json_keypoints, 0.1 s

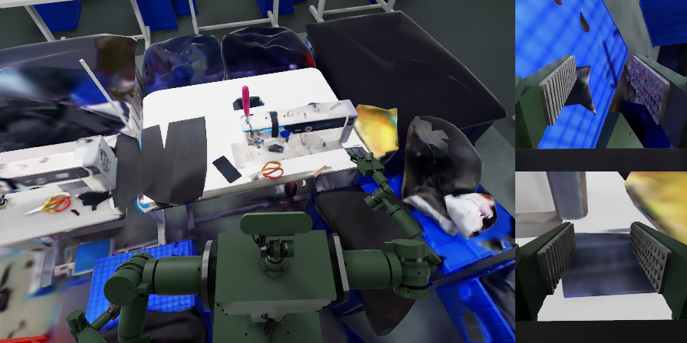R 694 -510 26, 92 8 -38, 9 -100 1, 48. L 124 593 -245, 73 -37 -58, 43 -41 81, 48. Camera -188 42 1182, 55 -1 -83, -3 -100 -1
{"right": {"points": [583.1, -519.6, 71.0, 690.8, -476.0, 25.6, 696.9, -544.0, 26.1]}, "left": {"points": [36.2, 637.8, -176.5, 138.4, 579.4, -218.0, 109.2, 607.5, -273.0]}}

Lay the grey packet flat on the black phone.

{"right": {"points": [581.7, -514.3, 73.9, 688.7, -469.0, 28.6, 695.8, -536.4, 28.9]}, "left": {"points": [36.2, 637.9, -176.5, 138.8, 579.1, -217.2, 108.8, 608.0, -273.8]}}
